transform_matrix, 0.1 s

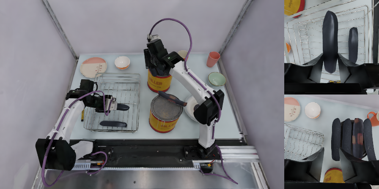R 435 -25 286, 77 21 -60, 24 -97 -4, 43. L 228 208 163, 18 -66 -73, -93 11 -34, 39. Camera -176 11 953, 52 2 -86, 0 -100 -2
right matrix: 0.594 0.235 0.770 0.435 0.109 -0.971 0.212 -0.025 0.797 -0.042 -0.602 0.286; gripper: 0.043
left matrix: -0.305 -0.935 0.182 0.228 -0.743 0.114 -0.660 0.208 0.596 -0.336 -0.729 0.163; gripper: 0.039

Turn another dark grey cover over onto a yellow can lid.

right matrix: 0.687 0.319 0.653 0.414 -0.002 -0.897 0.441 -0.009 0.726 -0.305 -0.616 0.309; gripper: 0.042
left matrix: -0.490 -0.816 0.305 0.251 -0.675 0.135 -0.725 0.197 0.551 -0.562 -0.617 0.199; gripper: 0.024
